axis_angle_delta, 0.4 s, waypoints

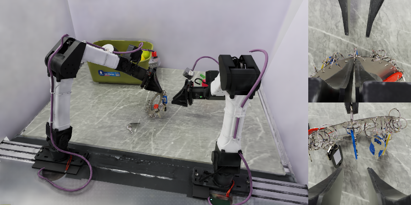R 339 -100 96, 9 98 -18, 99 -10 -2, 28. L 345 -30 138, -2 -93 -38, -100 2 2, 3. Camera -452 -143 705, 77 14 -62, 17 -98 0

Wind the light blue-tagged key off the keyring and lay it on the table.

right position: 0.0 0.0 0.0; gripper: 2.7
left position: 0.0 0.1 -0.2; rotation: 0.81 0.03 0.59 0.7; gripper: 0.0
